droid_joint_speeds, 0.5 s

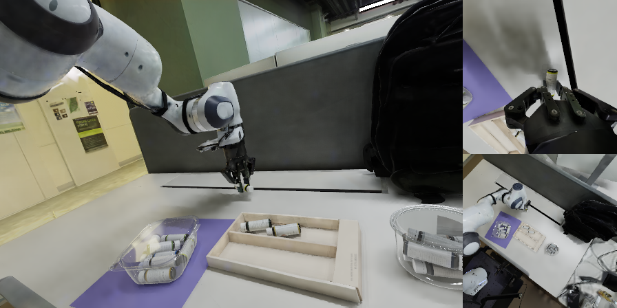R joints 12 64 -14 -63 17 126 107, 761 37 39, 0 0 -100, 92 -38 0, 23. Camera 154 -334 341, 82 52 -24, 48 -85 -22

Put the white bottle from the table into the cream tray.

[-0.04, -0.29, -0.01, -0.54, 0.02, 0.24, -0.20, 1.00]
